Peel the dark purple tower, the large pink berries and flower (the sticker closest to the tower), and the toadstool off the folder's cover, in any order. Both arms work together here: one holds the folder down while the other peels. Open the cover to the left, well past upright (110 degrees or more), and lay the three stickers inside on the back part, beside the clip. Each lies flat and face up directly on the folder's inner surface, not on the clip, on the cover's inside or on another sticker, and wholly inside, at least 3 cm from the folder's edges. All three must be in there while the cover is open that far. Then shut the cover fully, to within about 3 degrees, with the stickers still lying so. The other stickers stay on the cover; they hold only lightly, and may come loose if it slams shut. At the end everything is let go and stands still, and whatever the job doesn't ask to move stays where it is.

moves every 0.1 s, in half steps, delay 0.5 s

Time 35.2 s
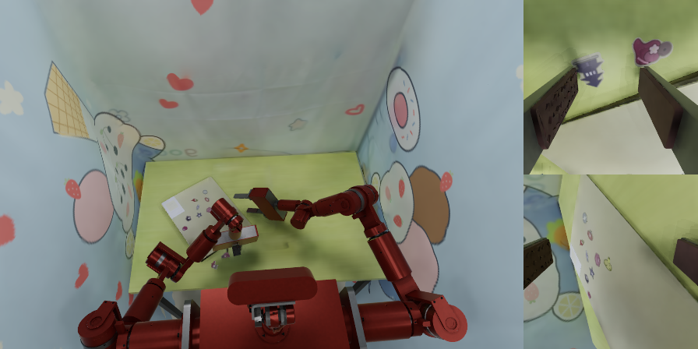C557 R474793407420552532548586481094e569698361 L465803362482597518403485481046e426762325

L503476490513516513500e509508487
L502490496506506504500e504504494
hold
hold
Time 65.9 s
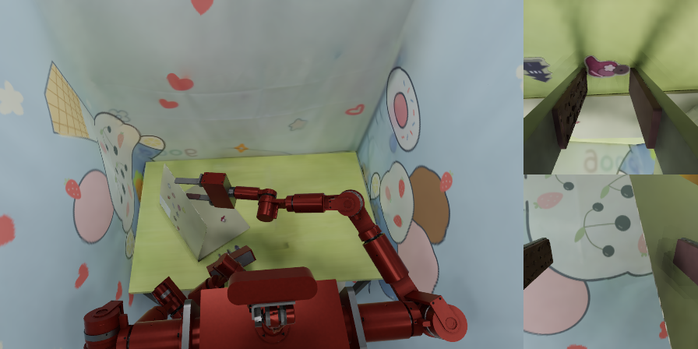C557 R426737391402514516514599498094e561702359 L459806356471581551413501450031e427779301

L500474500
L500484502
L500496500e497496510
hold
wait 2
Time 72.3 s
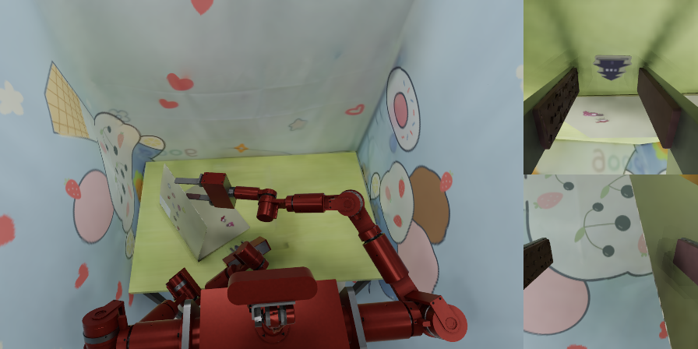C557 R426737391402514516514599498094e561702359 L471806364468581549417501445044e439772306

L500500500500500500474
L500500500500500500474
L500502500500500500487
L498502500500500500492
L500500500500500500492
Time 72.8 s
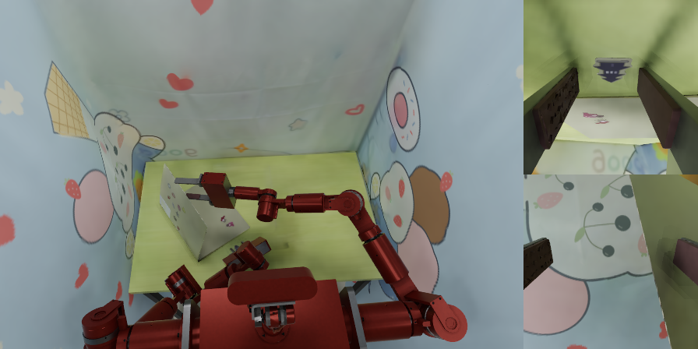C557 R426737391402514516514599498094e561702359 L471806364468581549416501445044e438772308

L500500500500500500492
L500488500
L500478500
L500474500
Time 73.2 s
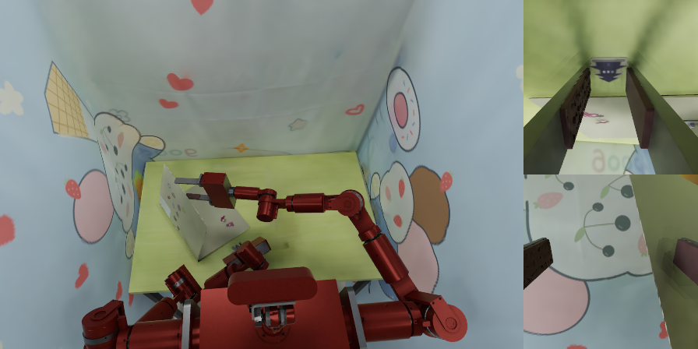C557 R426737391402514516514599498094e561702359 L471806364468581550416501445026e438771308

L500472500
L500484500
L500496500e497494514
Le497494512
hold
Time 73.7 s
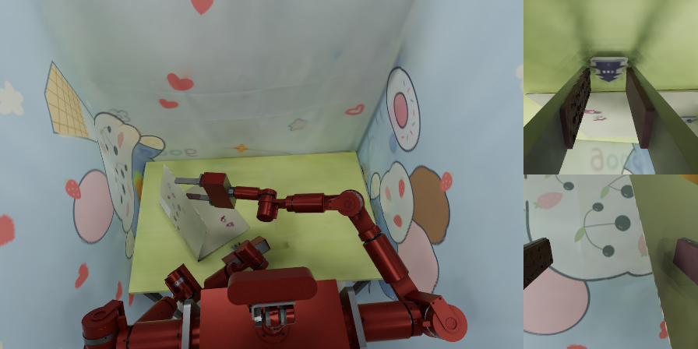C557 R426737391402514516514599498094e561702359 L470804364467581549417500444026e438771309

hold
hold
L480502524504496502490e494504498
L434508565513490511490e479516488
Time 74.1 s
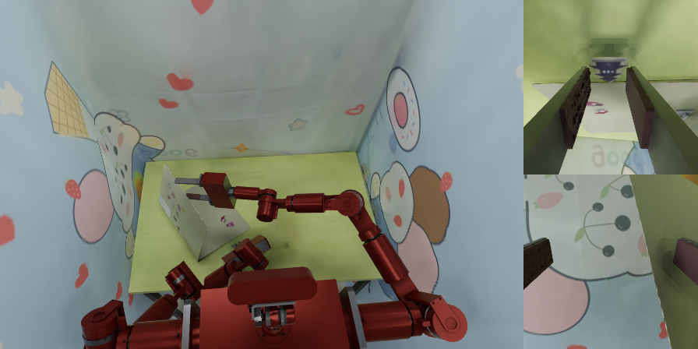C557 R426737391402514516514599498094e561702359 L471802363468581549417500445026e438770311

L420510568515490515490e475520484
L459504531507494507490e487510491
L492502505
hold
hold
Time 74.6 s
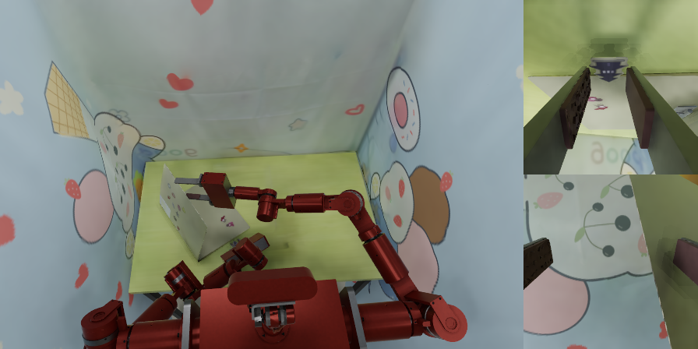C557 R426737391402514516514599498094e561702359 L465802370464577552418501442026e437770311

hold
L493502509504498502490e501504492
L477508530510494505490e506510476
L460512541513490507490e509516465
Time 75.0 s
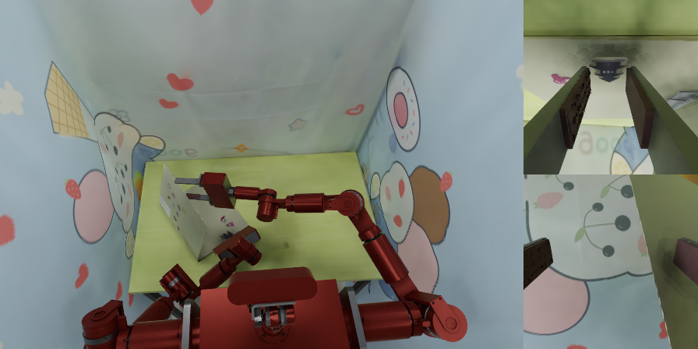C557 R426737391402514516514599498094e561702359 L459803374459574553420499440026e434772309

L463510529509492507490e508512471
L483506509e503506486
hold
hold
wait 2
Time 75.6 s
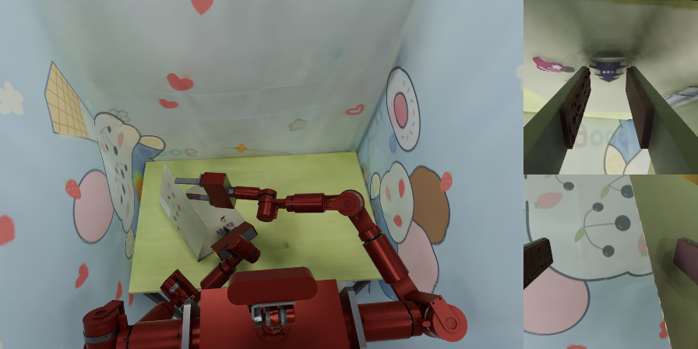C557 R426737391402514516514599498094e561702359 L453804381454568557423501436026e435774305

L500500500500500500514
L500500500500500500514
L500500500500500500506
hold
hold
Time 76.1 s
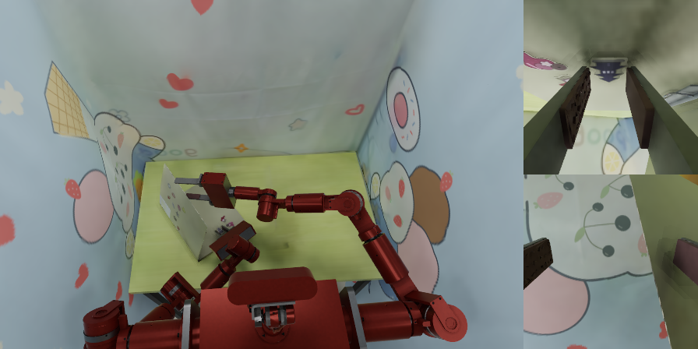C557 R426737391402514516514599498094e561702359 L452804381453568557424501435026e436775303

hold
L500480500500500500507
L500460500500500500507
L502472502
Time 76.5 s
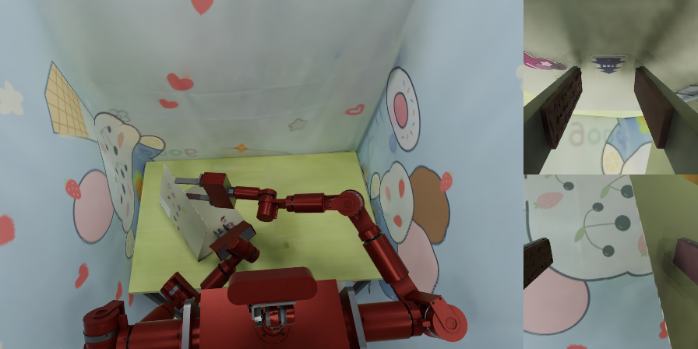C557 R426737391402514516514599498094e561702359 L452804381453568557424501435039e436775304

L500492502e493496513
Le493498511
hold
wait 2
L498502496502500502500e500502496
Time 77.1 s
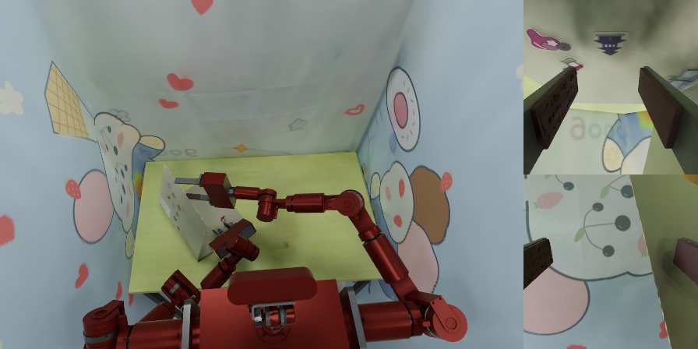C557 R426737391402514516514599498094e561702359 L453799381454568556423501436046e436773305

L489506485507494509500e501508484
L478510472515488515500e503516466
L475506460522486520500e504522450
L478498450530488521500e503524440
L487486445538492521500e504524432
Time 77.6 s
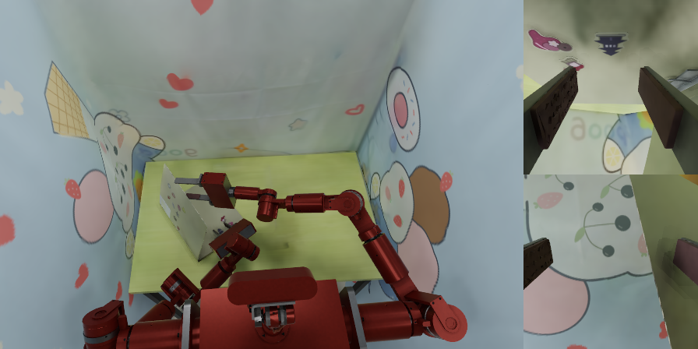C557 R426737391402514516514599498094e561702359 L453799381453568557423501436046e436774305

L499474442543496520500e506520430
L513464439543500518500e508516430
L525458442541506513500e508512434
L529460446537508509500e505508442
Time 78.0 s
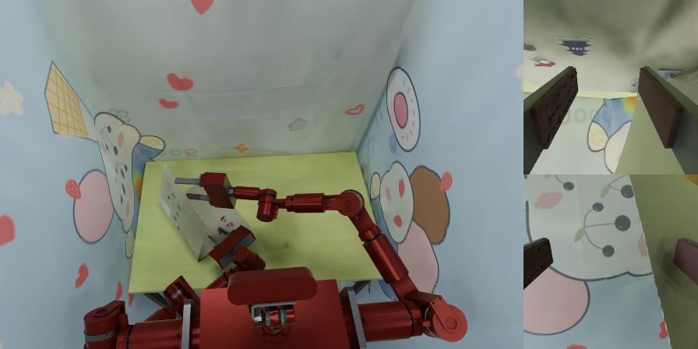C557 R426737391402514516514599498094e561702359 L448800375441554560429502429046e436777298

L526466458528508506500e504504458
L518478473516506503500e502502474
L507492491506502501500e501500490
hold
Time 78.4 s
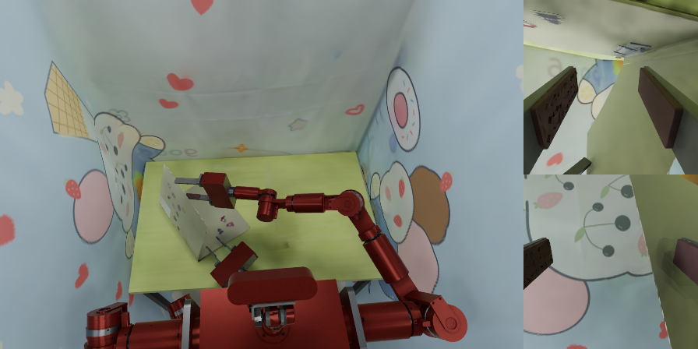C557 R426737391402514516514599498094e561702359 L448794362434524571430515430046e437781284

hold
hold
hold
L500498498e501500492
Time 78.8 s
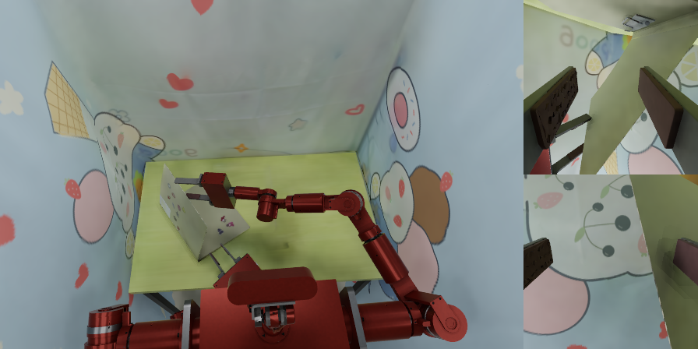C557 R426737391402514516514599498094e561702359 L453788355437508577426524437046e438782276

L502494496500502500500e504500474
L501490492500504502500e506500450
L497484488499504506500e510496429
L491480485497504512500e513490413
L483478483495504518500e514484405
L476478480494504524500e512476403
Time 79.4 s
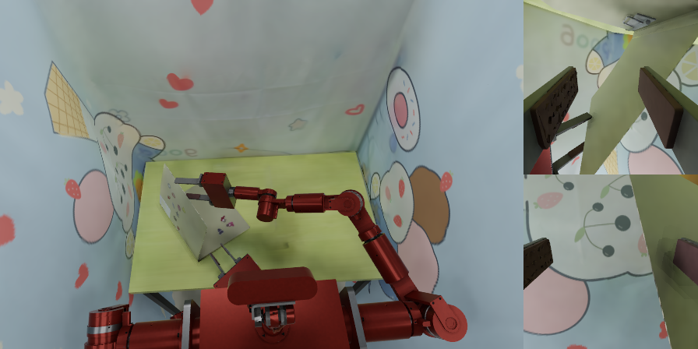C557 R426737391402514516514599498094e561702359 L453787355438508578426524438046e439782272

L474482480492504527500e512470407
L475486482490506529500e511468417
L477490484488506527500e510468429
L481496486488504523500e509472447
